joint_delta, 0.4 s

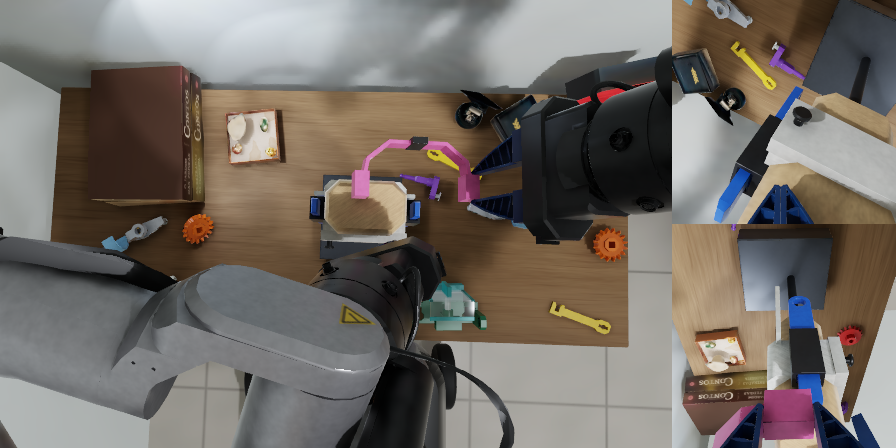R joints -73 -66 31 -102 -106 99 58, 362 -127 382, -1 40 -92, -100 0 1, 26. L joints -108 48 -67 -128 85 78 139, 300 -37 340, 31 -27 -91, -29 89 -36, 0. Camera 292 5 858, 6 4 -100, 1 -100 -4

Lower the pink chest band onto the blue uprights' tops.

R391590569462540540663487
